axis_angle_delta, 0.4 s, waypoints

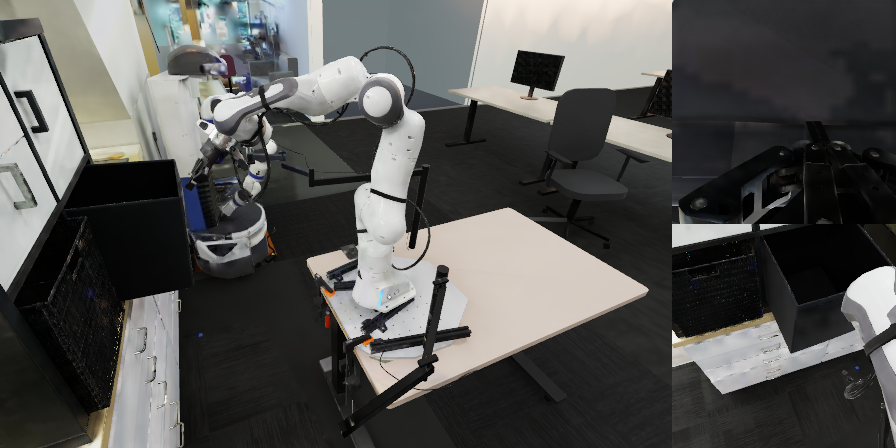R 505 -329 304, 67 1 -74, -1 100 0, 0. Camera 471 783 791, -33 -78 -53, -92 39 0

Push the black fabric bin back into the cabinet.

position: 6.0 -0.4 0.7; rotation: -0.61 0.78 -0.12 0.4; gripper: 0.0
